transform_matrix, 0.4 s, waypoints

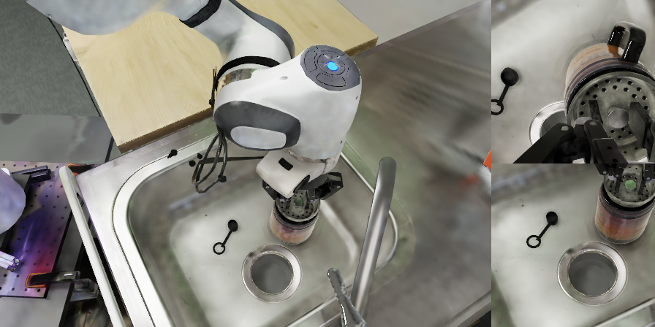R 631 5 -38, 0 0 -100, 100 5 0, 31. Camera 550 -322 610, -2 53 -85, 100 5 0
matrix: -0.046 0.999 -0.002 0.631 0.999 0.046 0.004 0.005 0.005 -0.002 -1.000 -0.038; gripper: 0.031

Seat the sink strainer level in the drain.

matrix: -0.047 0.999 0.002 0.632 0.999 0.047 0.006 0.006 0.006 0.002 -1.000 -0.038; gripper: 0.000
